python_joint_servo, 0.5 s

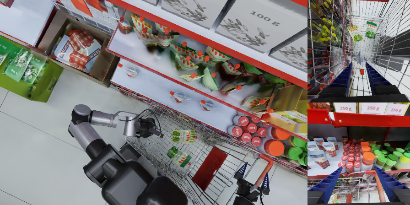R joints 4 -37 -30 -138 -59 57 -96, 437 -313 248, 93 26 -27, 28 -96 3, 103. L joints -5 62 -45 -124 39 47 107, 220 159 -100, 21 -42 -88, -94 -33 -6, 44. Camera 259 197 1534, 5 5 -100, 70 -71 0
right.servo_j([0.070, -0.639, -0.518, -2.404, -1.027, 0.998, -1.671])
right.gripper.move(0.103)
left.servo_j([-0.094, 1.080, -0.784, -2.168, 0.681, 0.817, 1.859])
left.gripper.move(0.044)

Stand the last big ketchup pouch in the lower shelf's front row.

left.servo_j([-0.034, 1.062, -0.778, -2.113, 0.659, 0.795, 1.932])
left.gripper.move(0.045)
